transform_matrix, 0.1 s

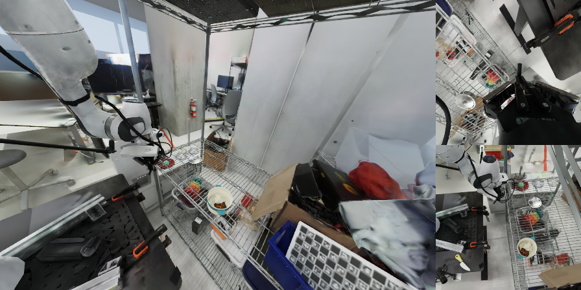R 442 194 104, 3 0 -100, -83 56 -3, 10. Camera 302 -380 576, 65 57 -50, 70 -70 11
matrix: -0.555 -0.831 0.030 0.442 -0.832 0.555 -0.002 0.194 -0.015 -0.026 -1.000 0.104; gripper: 0.010

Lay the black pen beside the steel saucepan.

matrix: -0.197 -0.980 0.001 0.538 -0.980 0.197 -0.002 0.192 0.001 -0.001 -1.000 0.090; gripper: 0.000
